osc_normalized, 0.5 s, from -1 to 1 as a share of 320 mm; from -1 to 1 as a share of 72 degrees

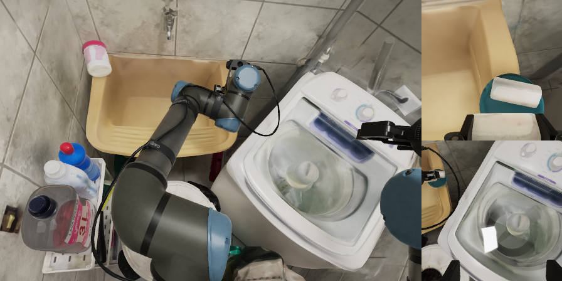R 607 -264 1310, 41 2 -91, 6 -100 0, 88. L 911 44 918, 47 6 -88, 18 -98 2, 66. Camera 285 91 1721, 45 -3 -89, 24 -96 15

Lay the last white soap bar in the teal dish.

[0.000, 0.000, 0.000, 0.000, 0.000, 0.000, -1.00, 0.008, -0.030, -0.014, 0.028, -0.003, -0.129, 0.42]
